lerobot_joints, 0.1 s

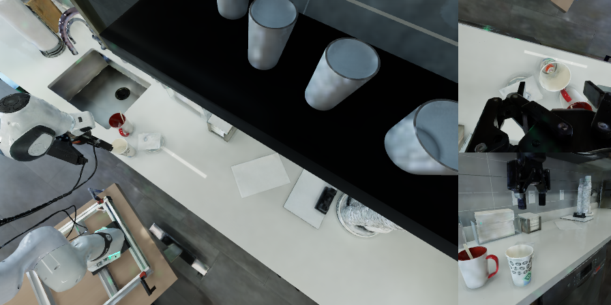R joints 12 -26 25 -134 11 111 -1, 329 282 246, 0 0 -100, -52 85 0, 88. Camera 593 -266 982, 19 23 -95, 78 -63 0
{"j1.pos": 11.8, "j2.pos": -26.1, "j3.pos": 25.2, "j4.pos": -133.8, "j5.pos": 11.5, "j6.pos": 110.9, "j7.pos": -1.5, "grip.pos": 100}

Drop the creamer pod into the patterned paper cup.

{"j1.pos": 11.6, "j2.pos": -26.1, "j3.pos": 25.3, "j4.pos": -133.5, "j5.pos": 11.4, "j6.pos": 110.7, "j7.pos": -1.4, "grip.pos": 100}
